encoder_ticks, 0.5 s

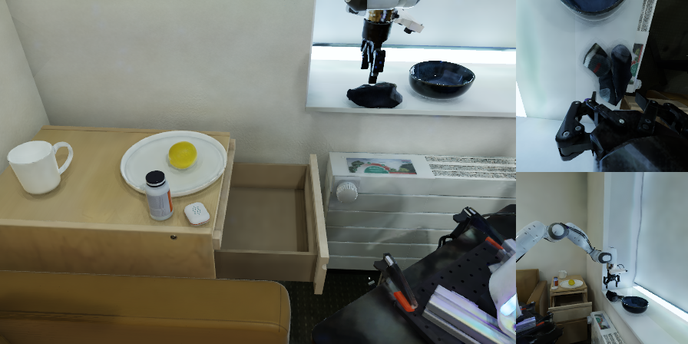R joints -15 47 -9 -83 7 130 -87, 671 -272 309, 0 -1 -100, -87 50 -1, 85. Camera -71 564 829, 66 -41 -64, -53 -85 0
1875,2582,1949,1108,2124,3529,1055,85

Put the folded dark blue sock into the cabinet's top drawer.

1873,2577,1956,1105,2122,3524,1058,85
